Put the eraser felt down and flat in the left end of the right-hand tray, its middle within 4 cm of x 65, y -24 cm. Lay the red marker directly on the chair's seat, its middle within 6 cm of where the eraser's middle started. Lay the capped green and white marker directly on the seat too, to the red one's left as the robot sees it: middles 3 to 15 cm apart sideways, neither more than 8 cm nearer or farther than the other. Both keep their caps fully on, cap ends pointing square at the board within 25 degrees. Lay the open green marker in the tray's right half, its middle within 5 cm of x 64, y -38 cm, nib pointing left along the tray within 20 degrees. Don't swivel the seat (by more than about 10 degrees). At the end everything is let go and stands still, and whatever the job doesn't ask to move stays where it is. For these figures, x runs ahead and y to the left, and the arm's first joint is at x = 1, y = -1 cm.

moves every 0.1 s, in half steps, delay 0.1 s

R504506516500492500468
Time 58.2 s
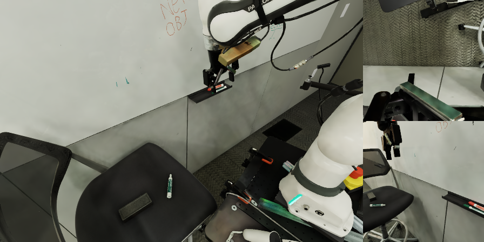C542 R539595406525597505419524447087e606491326

R508512533502482502468
R514520561502468502472
R520528582504458503483
R527538603504448503493
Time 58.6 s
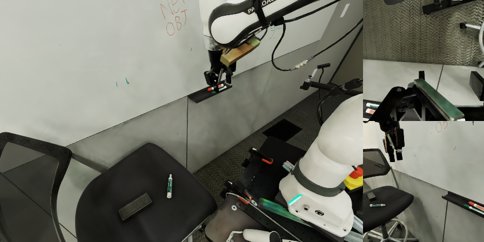C542 R539596411523597509425524438055e606491328

R533544617504440503500
R534548629504432503500
R535550635506428503500
R536550639506426503500
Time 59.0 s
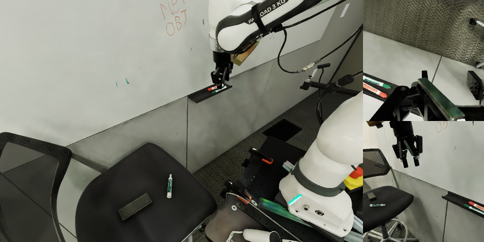C542 R544603429516597518447524419056e604491334

R534550639506424503500
R534550639506424503500
R532548641508424503500
R528546644508424503500
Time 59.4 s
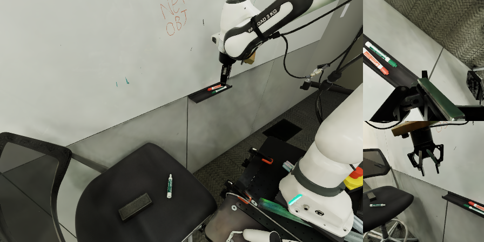C542 R550610448505597525479526406056e600492343

R525546648506424503500
R523546648506426503500
R513536617506446501500
R513538617508446501500
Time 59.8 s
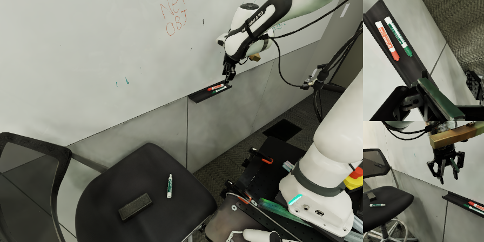C542 R555617466493596527512527404056e595495354

R505528588508460501500
R507544606508454501500
R510560628510446501500
R507578638510446501500
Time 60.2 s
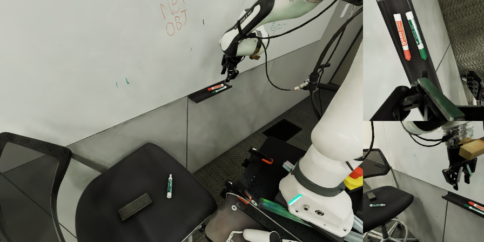C542 R557622478487595527533530410056e590501366

R508592642510452501500
R500592625510462501500
R491586608510470501500
R484566585508480503500
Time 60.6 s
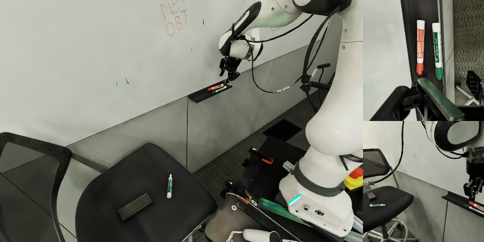C542 R559635494482595527551532420056e588510380

R482546567508486503500
R486524548506490503500
R488506534506494503500
R493496523504496503500
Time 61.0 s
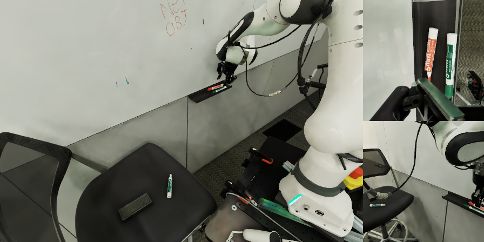C542 R558642500481594527555533423056e588517388

R494492519504498503500
R496494515
R496496513
R497498510
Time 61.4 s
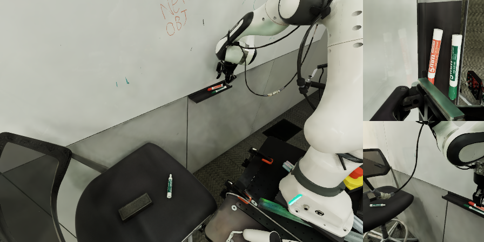C542 R557641501480594528555535424056e588517389

R499500508
R499502504
hold
hold
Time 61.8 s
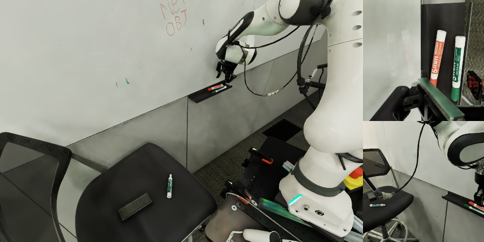C542 R557641503479593529555536425056e588518389

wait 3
R496508500
R490516501
R484528502
R480536504
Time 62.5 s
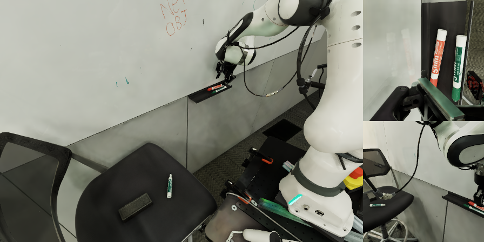C542 R556643502479593529555536425056e588519390

R483538506
R485536506
R489528507
R493522505
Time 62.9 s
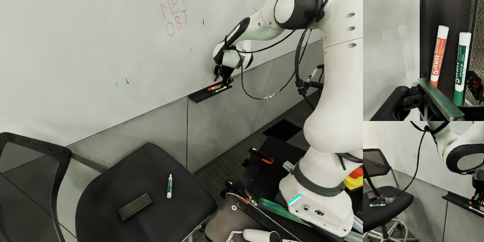C542 R554648503479593529556536425056e587522392

R495512505
R496504502
R496500502
R496498500
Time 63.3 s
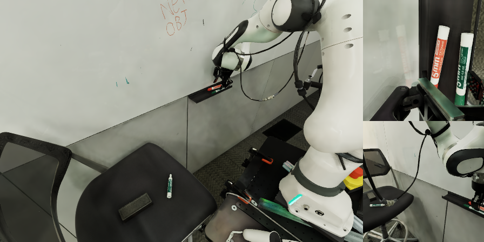C542 R554650503479593529556536425056e587523393

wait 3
R496504500
R496506500
R496510500
R498512500
R498514500
R498514502
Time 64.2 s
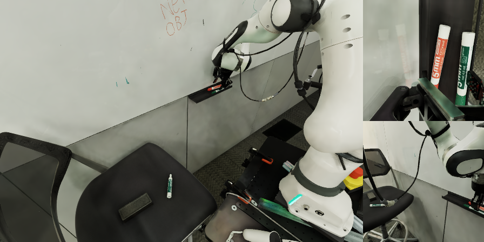C542 R554651503479593529556536425056e586524394

R498514502
R498512502
R500512500
R500514500
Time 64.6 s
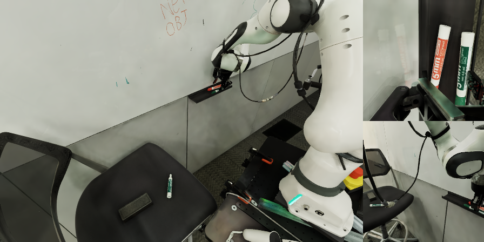C542 R554652503479593529556536425056e586524394

R500514500498500500490
R500514498498500500490
R500514498498500500493
R500512498
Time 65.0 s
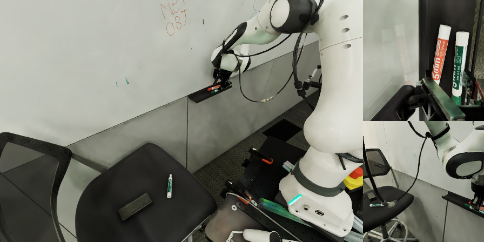C542 R553652503479593529556536425046e586525394

R502506500
R504504498
R504504498
R505502495
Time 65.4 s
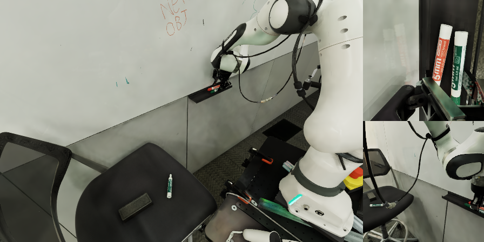C542 R553653504479593529556536425046e586525395

R505502495
R505502495
R505504495500500498492
R505504495500500498492
R505506495500500498488
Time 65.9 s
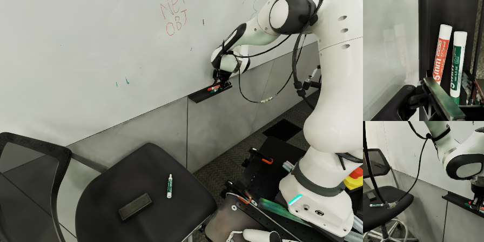C542 R553654504479593529555536425037e586526395

R501502496500500500494
R503506496500500500490
R500504498502500500495
R500506496
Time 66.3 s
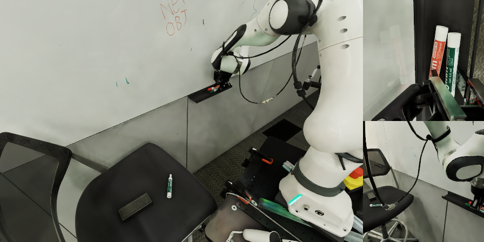C542 R554654503479593529555536424026e586526395

R500510496
R500514496502500500493
R500516496502500500493
R499518494500498498495
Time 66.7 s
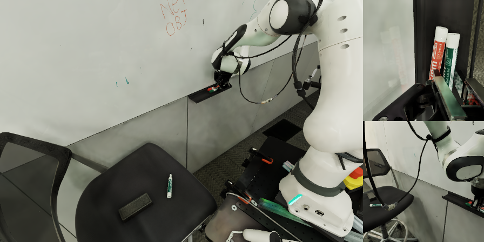C542 R554654504479593529555536424019e587526395

R499518494
R498510496
R498510496
R496510497
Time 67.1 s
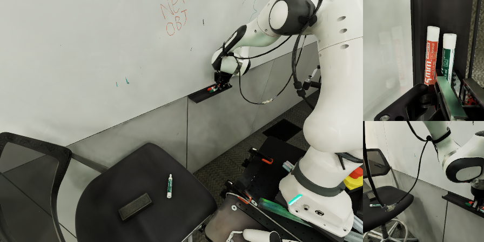C542 R554655503479593529555536424019e587526396

R498510496
R498510496
R498510496
R496510497502498500481
R496510497502498500481
R496508497502498500484
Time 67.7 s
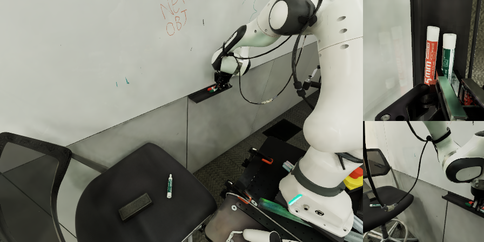C542 R554656503479593529555536424016e587526396

R496508497502498498484
R496508497502498498484
R496508497
R496508497
R496508497
R496508497
R498508496
R498508496
R498508496
R498508496
R498508496
R498508496
R498508496
R498508496
R498492496
R499474494
R501442494
R503410492
R496386464498504498490
R486374435492510499490
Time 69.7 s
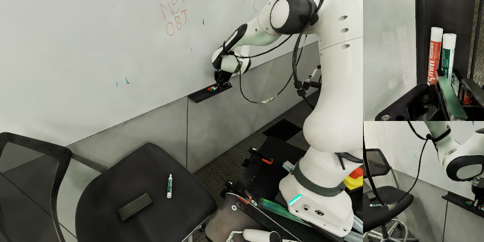C542 R554651504479593530555537425016e587523393

R463398386486518498490
R445426350481524496490
R431456323479530495490
R428472312479532495490
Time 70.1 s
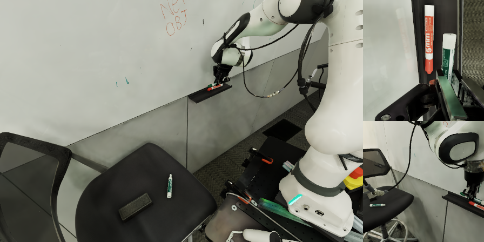C542 R547641489482595525547530417016e584514383

R430478313481536494490
R433480319483538496490
R434480325488538498490
R432482329490538499490
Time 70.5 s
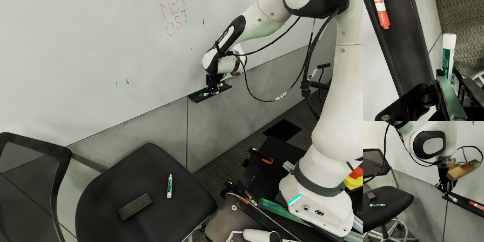C542 R534643463488598517532520407016e579507372

R431486335492540499490
R427488340496540500490
R424492344498540500490
R420494347498542502490
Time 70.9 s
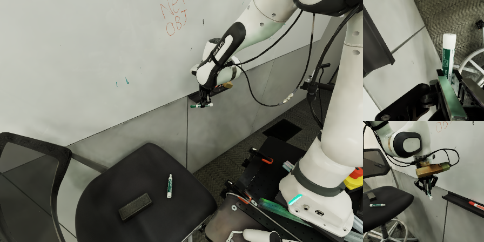C542 R521646438493599513514514402016e575503362

R419496349499542504490
R419496353499542504490
R419496355499540504490
R418498357500540504490
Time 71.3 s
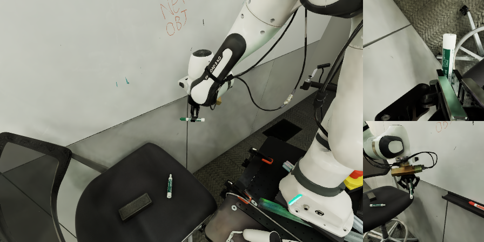C542 R508649414496599511493510401016e571502355

R416498357499540504490
R416502357498540502490
R414506360498540502490
R414512358496542500490
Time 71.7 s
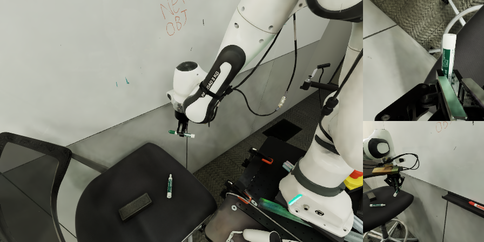C542 R495652391496599509474508404016e566503348

R410514358496542499490
R406514361496542499490
R400514361496542497490
R398516360494542497490
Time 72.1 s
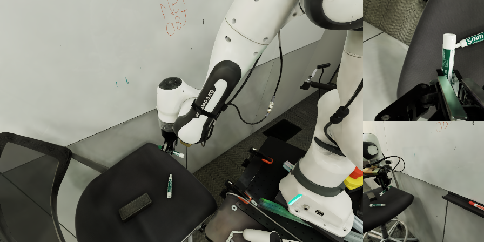C542 R484655369498600507455505411016e560506341

R397518358494542499490
R395518356494542499490
R397520356496542497490
R395518354496542497490
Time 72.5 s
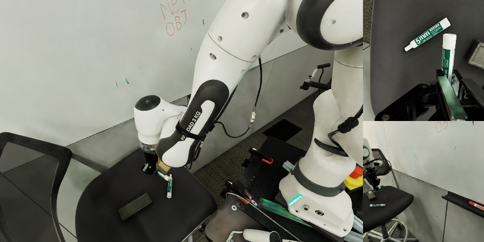C542 R470659346499600504438502421016e551511334

R393522356496540497490
R393526356494538499490
R399536370496532499490
R406546381498528498490
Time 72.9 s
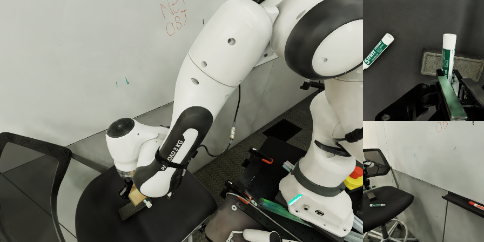C542 R457664324499600500425500434016e543519327

R419550403500520496490
R428550420500514498490
R440540443500508498490
R452528458500506498490
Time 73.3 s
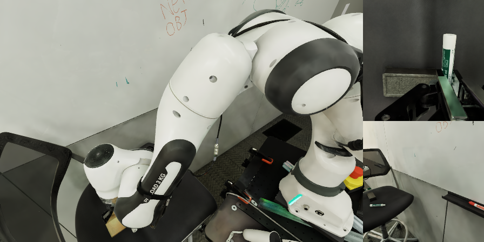C542 R448673311500600500421499439016e536529321

R465510474
R476496483
R482486488
R487480490
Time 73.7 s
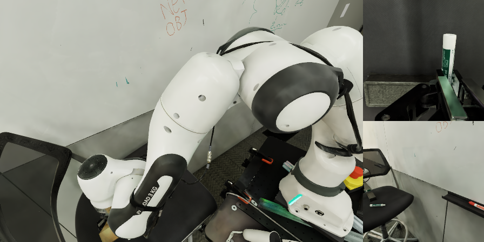C542 R445676309500600499420499440016e533534320

R491480489
R491480489
R493484491
R497488494
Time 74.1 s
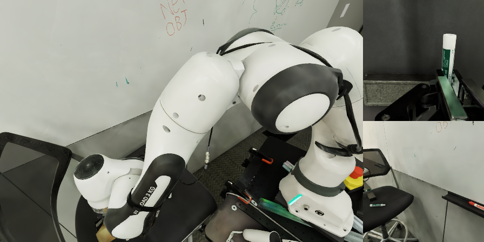C542 R444675308500600499420500440016e533534319

R500492500
R502496504
R503498506
R503498506
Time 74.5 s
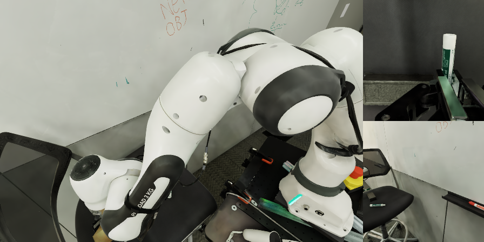C542 R444674308501600499419500441016e534534319

R502498504
hold
R504498500
R504498498
R504498498
R504498500
R504498500
hold
R504498500
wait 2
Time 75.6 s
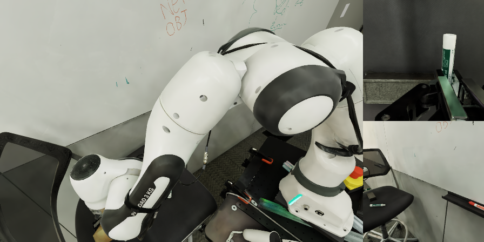C542 R444674308501600500419500441016e534533319

hold
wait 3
R493506491
R488512483
R483526476
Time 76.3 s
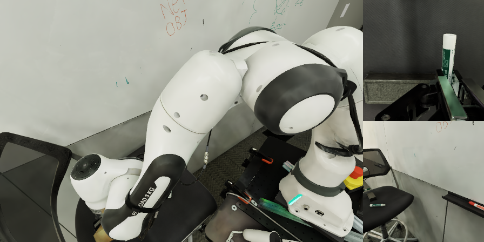C542 R444674308501600500420500441016e534533318

R478538470
R475552477
R474562483
R474562489
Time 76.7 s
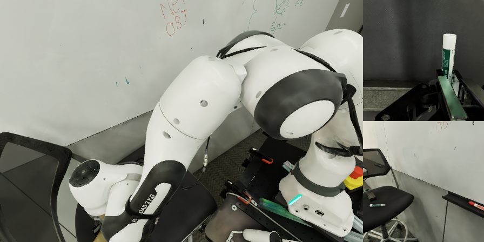C542 R445677304502600500420501440016e533536317

R473560495
R471550496
R471542496
R471532496499502506490
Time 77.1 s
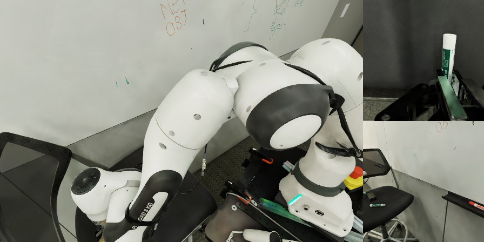C542 R445682304503600500420503440016e531539316

R471526496499502506490
R471522496499502506490
R473520495499502506490
R473518497499502506490
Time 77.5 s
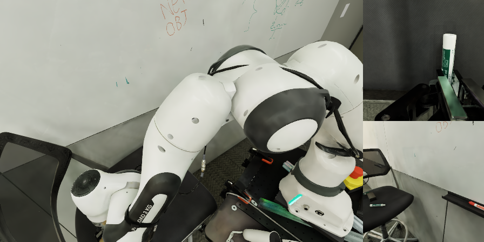C542 R444683304503600500420502440016e530541316

R475520497499502506490
R477518497
R484516498
R490508499
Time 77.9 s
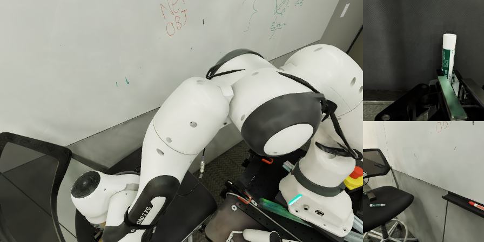C542 R442685303501600500420500440016e530543316

R496502500
R498496502
R500494502
R502494502
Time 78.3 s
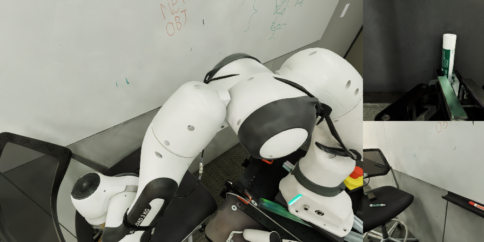C542 R441686304500600500419500441016e529544316

R506496499
R506496499
R506496499
R506496501
R506496503
R506496503
R506496503
R506496503
R506496503
R506496503
R504496501
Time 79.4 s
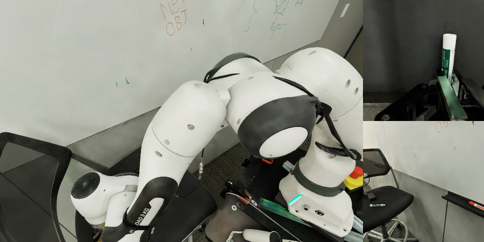C542 R441686303500600499419500441016e529544316

R502498502
hold
hold
hold
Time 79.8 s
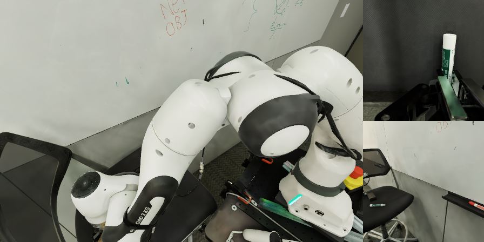C542 R441686303500600499420500441016e529544317

hold
R500500500500500500514
R500500500500500500514
R500498500500500500514
R500498500500500500506
